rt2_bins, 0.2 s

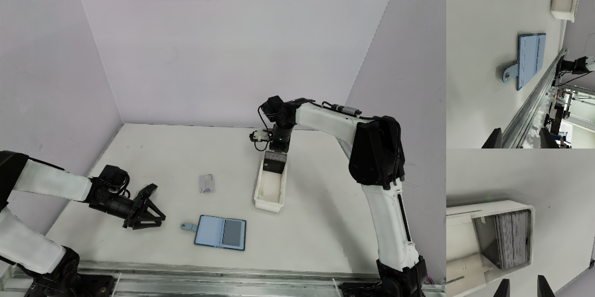R 472 -190 121, 42 -11 -90, 87 -23 44, 22. L 179 211 65, -6 -88 -47, -3 -47 88, 33. Camera -183 19 664, 76 0 -65, 2 -100 2

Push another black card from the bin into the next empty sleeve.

0 128 128 128 128 128 128 194 128 128 128 128 128 128 164
